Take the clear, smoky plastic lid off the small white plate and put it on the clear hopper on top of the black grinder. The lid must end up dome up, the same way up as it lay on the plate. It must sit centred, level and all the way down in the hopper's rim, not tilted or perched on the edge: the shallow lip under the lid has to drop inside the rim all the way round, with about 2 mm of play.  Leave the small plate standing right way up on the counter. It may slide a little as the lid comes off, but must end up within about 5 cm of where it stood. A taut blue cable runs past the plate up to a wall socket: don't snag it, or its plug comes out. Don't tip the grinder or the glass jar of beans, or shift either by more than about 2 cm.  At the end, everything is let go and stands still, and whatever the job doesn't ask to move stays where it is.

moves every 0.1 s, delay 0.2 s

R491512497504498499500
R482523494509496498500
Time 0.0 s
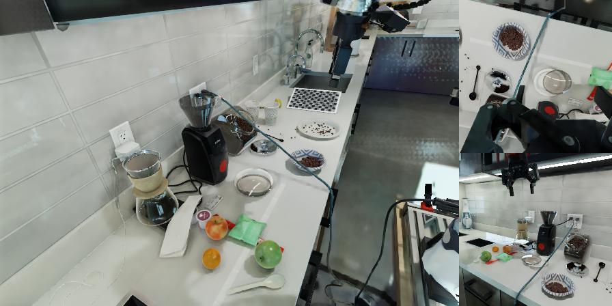C533 R567556414491599513468510406088e658491320

R475532492513495498500
R471537491515495497494
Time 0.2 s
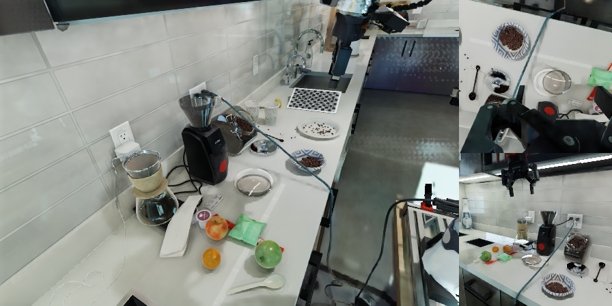C533 R566557414491599514469511405088e657491319

R470539490516495498494
R471537491516495498495
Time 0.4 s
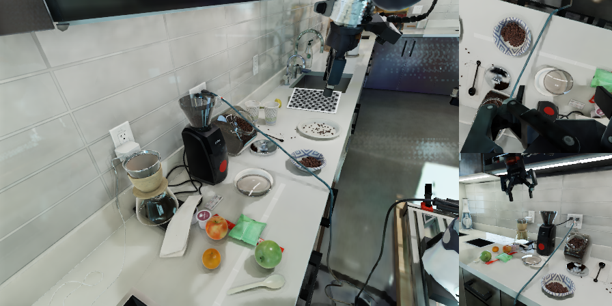C533 R563562413492598519473517405088e657491319

R471537491516495498500
R471536492516495498500
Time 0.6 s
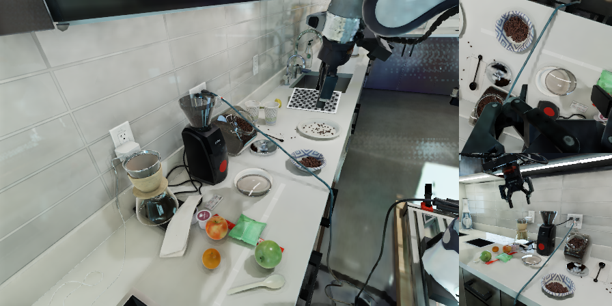C533 R558568411493596526476524406082e655491318

R472536493516495499500
R472536494516495499494
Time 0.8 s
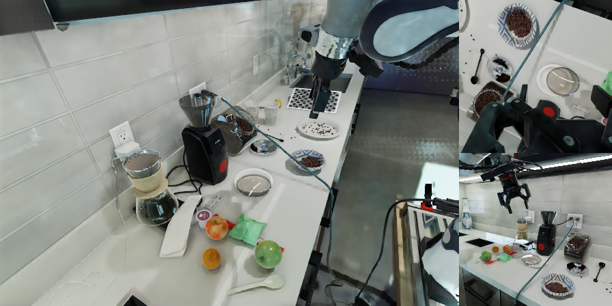C533 R554574409494594534479532407082e653490318

R472537494516495499494
R472536494516495498495
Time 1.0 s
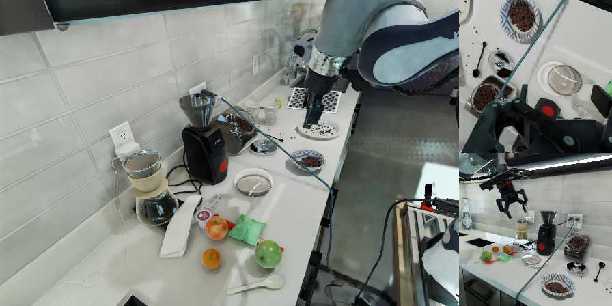C533 R549579407493591541483539410081e650489318

R471537494515495498500
R469537494515495499500
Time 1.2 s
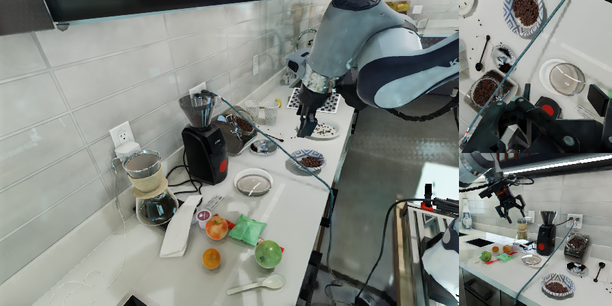C533 R545585406493588548486547413076e646488318

R469537494514495499500
R468538494514495499493
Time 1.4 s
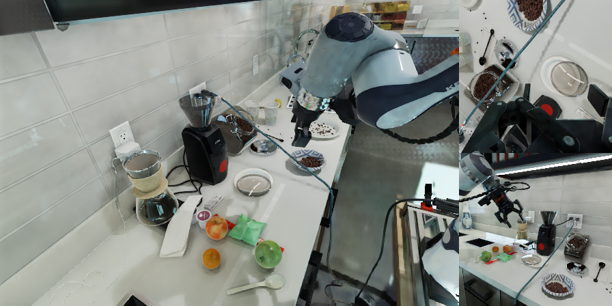C533 R542589405494584553489552416076e642487319

R467539494513495499493
R465536495512495500495
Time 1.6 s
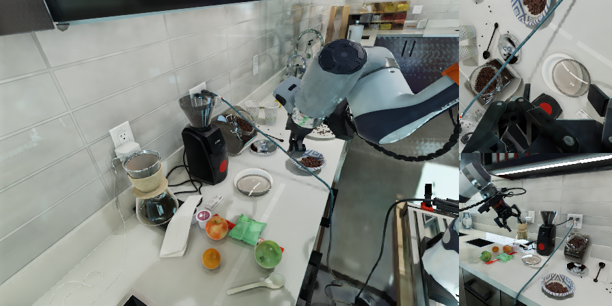C533 R538596403493579561493561421075e634486320

R464537497512495500500
R465538499513496500500
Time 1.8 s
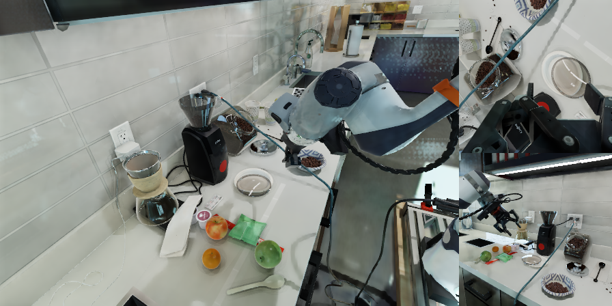C533 R534602401492574567497567426068e628486323

R467536501512496500500
R469540502511496500495
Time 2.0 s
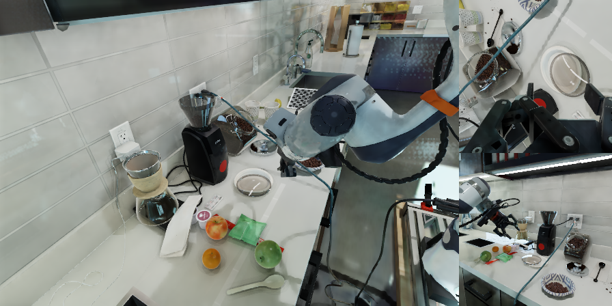C533 R531607400491569571500572430069e622486327

R470542504510496500495
R473538503509497500500
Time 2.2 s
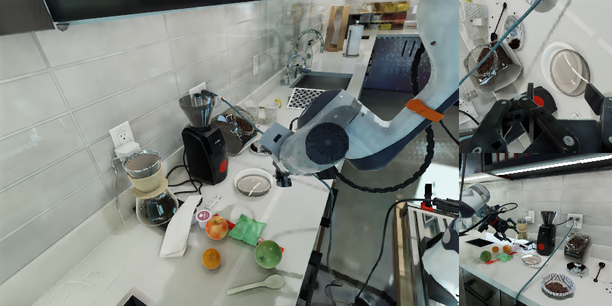C533 R528611400490566575502575434069e617487332

R475540504509497500500
R476539504509497500500
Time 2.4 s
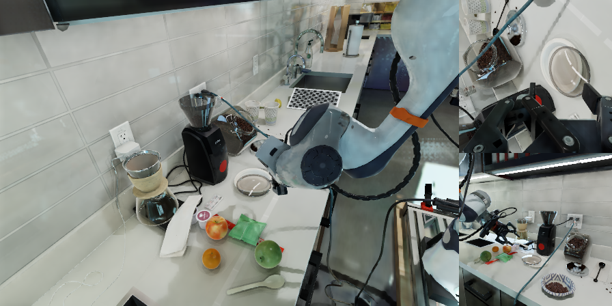C533 R525618400488561579505579440064e608489339

R478537504508497501500
R483527503505498501500
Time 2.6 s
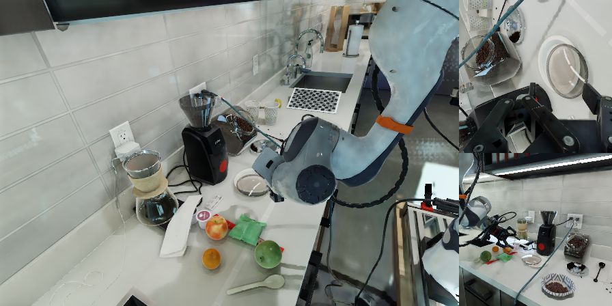C533 R522624401488557581507582443064e602492345

R486523505504499501500
R489518508504499502500
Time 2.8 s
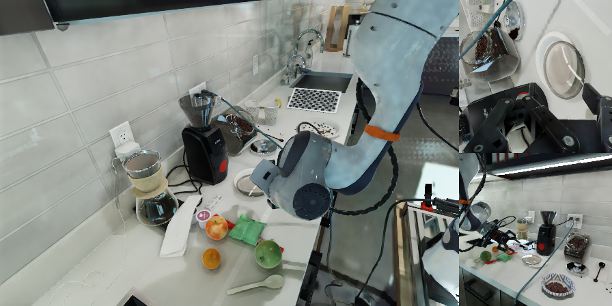C533 R521629401487554583508584446064e596495350

R491515509504499502500
R492514508504499502500
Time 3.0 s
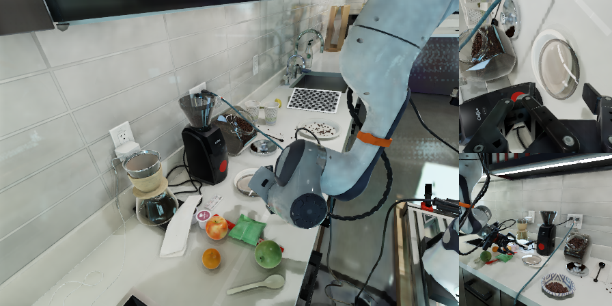C533 R520632401487554583509584447064e593497352

R493512507503499502500
R493510506503499502500
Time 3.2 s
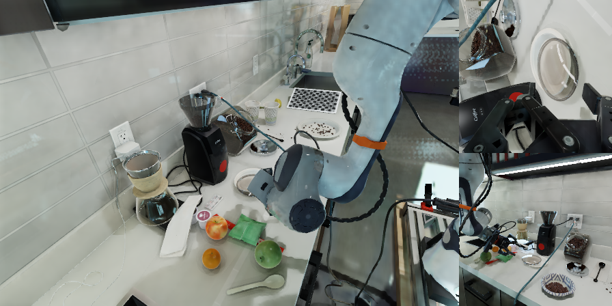C533 R519635402486552584509585449064e590499354

R493509505503500502500
R493508505503500502500
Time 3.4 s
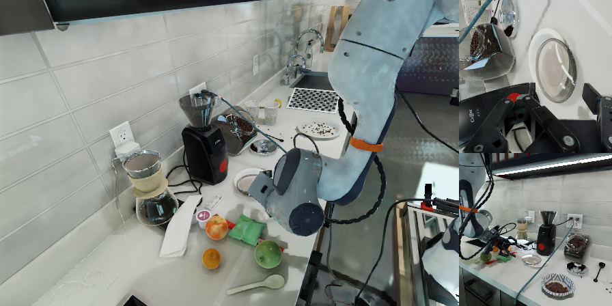C533 R519638403486551585509586449064e589501356

R493508505503499502500
R493505505503499502500
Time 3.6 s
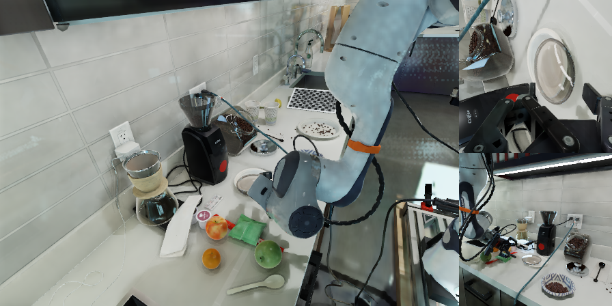C533 R519639403486551585510586450064e588502357

R494503504
R494500504
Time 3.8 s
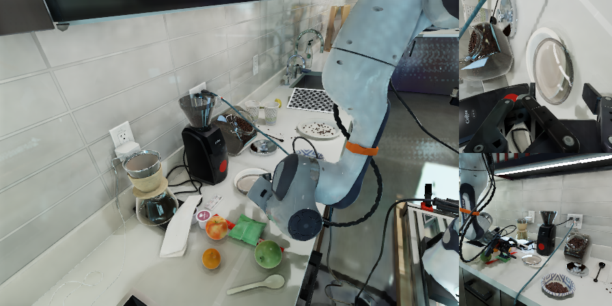C533 R519640403486550585510586451064e586503357

R494498503
R494497503
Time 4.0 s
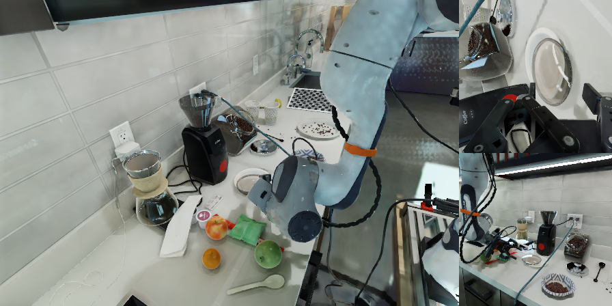C533 R519641404486550585510587451064e586504358

R495497503
R496498502
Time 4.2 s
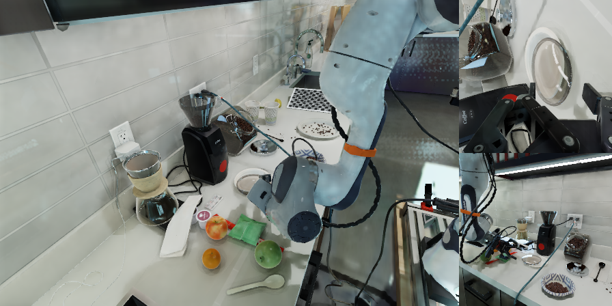C533 R518641404486550586510587451064e585504358

R497500501
hold
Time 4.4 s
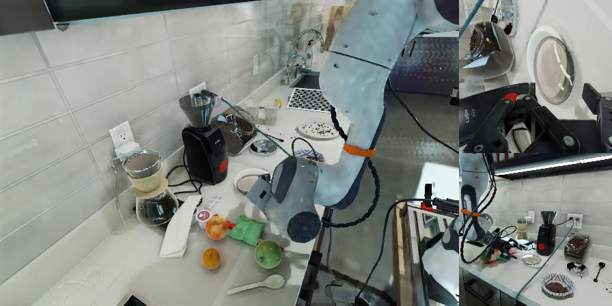C533 R518641404485549586509587452064e585504358

hold
hold
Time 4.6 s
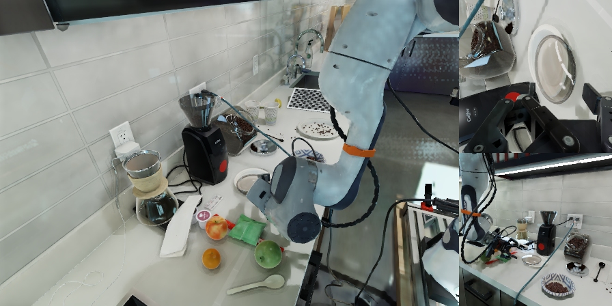C533 R517641404484548586508588453064e585504358

hold
hold
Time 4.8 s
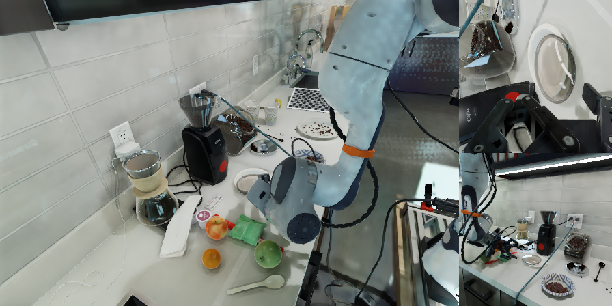C533 R517641404484548586508588453064e585504358

hold
R499506504
R497512509
R496517513
